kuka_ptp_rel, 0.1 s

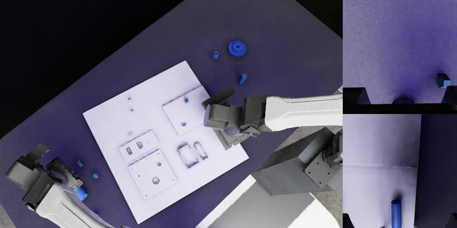R joints 37 103 65 -44 9 47, 244 -59 23, 19 -5 -98, -19 -98 1, 42. L joints 16 133 109 -49 4 13, 462 379 25, 31 1 -95, 4 -100 0, 29. Camera 236 198 880, 22 -20 -95, -68 -73 0

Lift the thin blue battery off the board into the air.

R: GRIP(42.3)
L: GRIP(0.0)
